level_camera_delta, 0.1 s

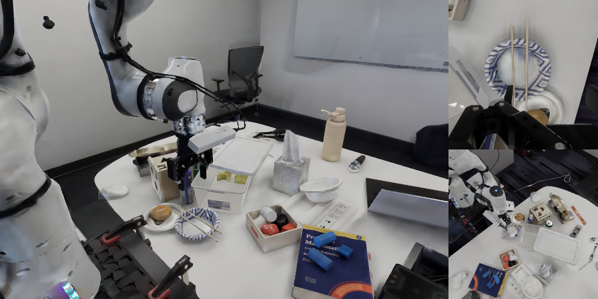R -99 427 658, -1 100 -1, -69 -1 -72, 80. Camera 649, -1 44 90, 100 2 0

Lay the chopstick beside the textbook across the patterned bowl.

R502499505501500499501
